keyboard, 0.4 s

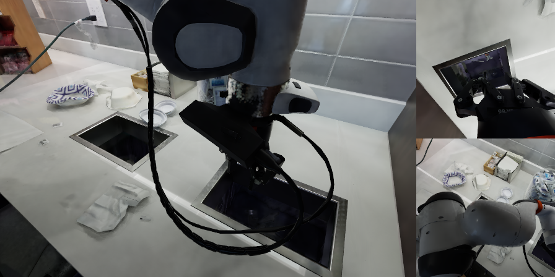R 69 319 286, 0 100 1, -64 -1 77, 56. Camera 381, -1 61 79, 100 1 0

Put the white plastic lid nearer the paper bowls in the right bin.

> a46 r2 w41 q8 z32
